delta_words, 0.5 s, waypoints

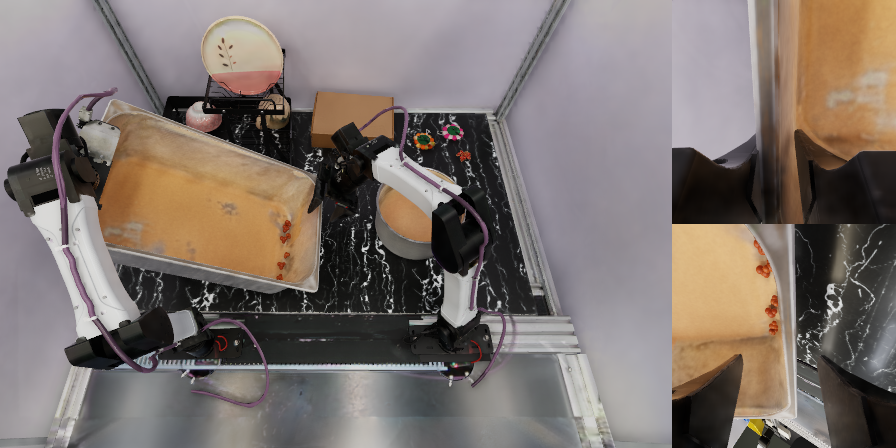R -32 799 468, -54 84 2, 84 54 -8, 60. L -490 591 375, -51 73 46, 82 57 0, 21. Camera 937, 0 88 48, 100 0 0

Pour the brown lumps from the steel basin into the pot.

R left 2 down 5 away 2 ccw 1 tipleft 1 open 1 L left 2 up 1 near 1 tipnear 1 tipleft 1 close 21
